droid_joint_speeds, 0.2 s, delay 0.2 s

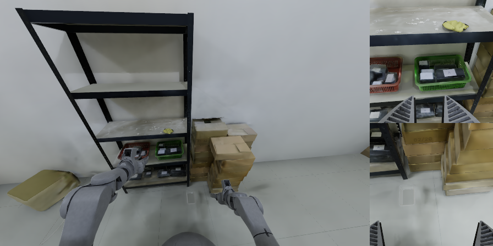R joints -68 0 0 -101 1 -54 -1, 435 -225 -220, 48 0 -88, -1 -100 0, 119. L joints 75 3 -10 -147 -4 68 -6, 510 284 90, 81 1 -58, 2 -100 0, 34. Base. Camera 60 25 635, 85 0 -53, 0 -100 0

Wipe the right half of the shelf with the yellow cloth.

[0.00, 0.00, 0.00, 0.00, 0.00, 0.00, 0.00, 0.01, 0.00, 0.00, 0.00, 0.00, 0.00, 0.00, 0.00, 0.70, 0.045, 0.019, -0.05]
